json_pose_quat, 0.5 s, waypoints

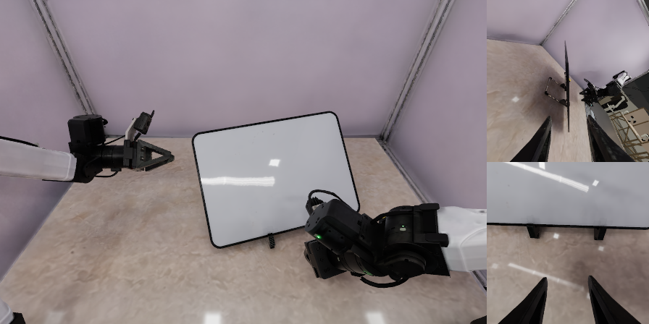R 200 -162 81, 51 16 -84, 31 -95 2, 53. L 397 196 191, 11 -99 -8, -66 -13 74, 48. Camera -86 2 583, 76 0 -65, 0 -100 -1
{"right": {"position": [0.200, -0.162, 0.081], "rotation": [0.037, -0.947, -0.154, -0.278], "gripper": 0.053}, "left": {"position": [0.397, 0.196, 0.191], "rotation": [0.618, 0.699, -0.225, 0.279], "gripper": 0.048}}

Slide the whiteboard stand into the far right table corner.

{"right": {"position": [0.191, -0.115, 0.106], "rotation": [0.038, -0.926, -0.125, -0.354], "gripper": 0.054}}
